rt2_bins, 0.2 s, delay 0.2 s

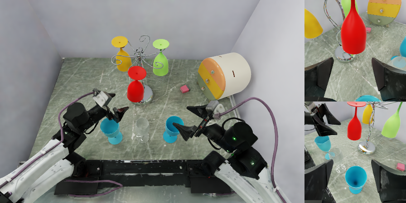R 149 -146 298, 65 76 0, 76 -65 1, 86. L 251 114 230, 72 -69 -4, -70 -72 -6, 86. Camera -124 -4 854, 52 -4 -86, -1 -100 4

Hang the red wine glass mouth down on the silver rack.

0 128 128 128 128 128 128 0 128 128 129 128 128 128 0
